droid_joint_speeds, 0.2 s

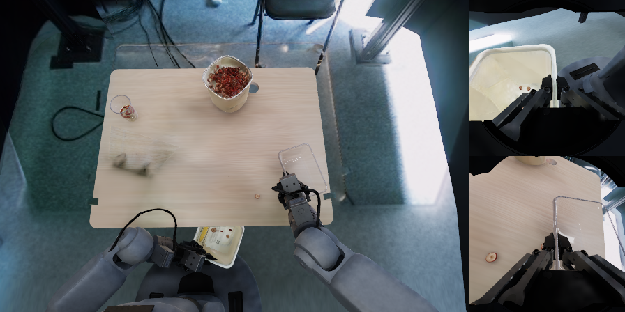R joints -85 6 7 123 63 -11 30, 416 -334 34, 74 5 -67, 28 -93 24, 8. L joints 71 -64 12 -108 25 6 65, 137 -97 -86, -24 -73 -64, -93 35 -5, 9. Camera 252 -164 818, 28 0 -96, -1 -100 0

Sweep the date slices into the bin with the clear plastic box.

[0.17, 0.55, -0.13, 0.25, -0.26, -0.50, 0.36, 0.99, 0.00, 0.00, 0.00, 0.00, 0.00, 0.00, 0.00, 1.00]
